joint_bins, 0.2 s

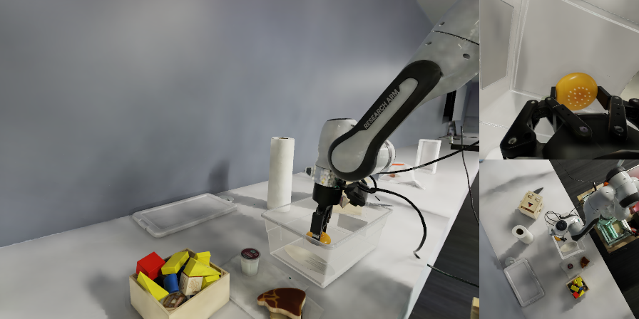R joints 5 -4 -7 -153 1 154 -16, 439 -11 12, 8 2 -100, -25 97 0, 71. Camera 135 594 359, 72 -67 -19, -67 -74 3

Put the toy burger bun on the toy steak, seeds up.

128 128 128 128 128 128 128 88
